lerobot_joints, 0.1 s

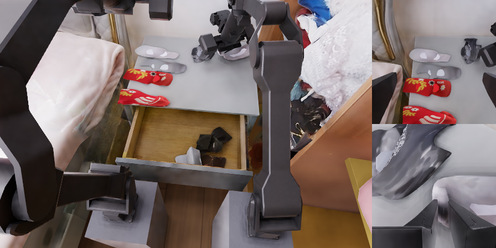R joints 8 142 123 -52 -6 -18, 548 -59 357, 31 16 -94, 46 -89 0, 7. L joints 0 70 74 -45 0 0, 349 160 611, 75 -1 -66, -1 -100 0, 86. Camera -108 0 879, 55 6 -84, 11 -99 0
{"right_j1.pos": 8.4, "right_j2.pos": 141.9, "right_j3.pos": 122.6, "right_j4.pos": -51.5, "right_j5.pos": -6.4, "right_j6.pos": -17.7, "right_grip.pos": 8, "left_j1.pos": 0.2, "left_j2.pos": 69.8, "left_j3.pos": 73.7, "left_j4.pos": -45.2, "left_j5.pos": 0.4, "left_j6.pos": 0.2, "left_grip.pos": 100}

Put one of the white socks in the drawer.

{"right_j1.pos": 8.6, "right_j2.pos": 141.2, "right_j3.pos": 121.5, "right_j4.pos": -50.3, "right_j5.pos": -6.2, "right_j6.pos": -17.7, "right_grip.pos": 0, "left_j1.pos": 0.2, "left_j2.pos": 69.8, "left_j3.pos": 73.7, "left_j4.pos": -45.2, "left_j5.pos": 0.4, "left_j6.pos": 0.2, "left_grip.pos": 100}
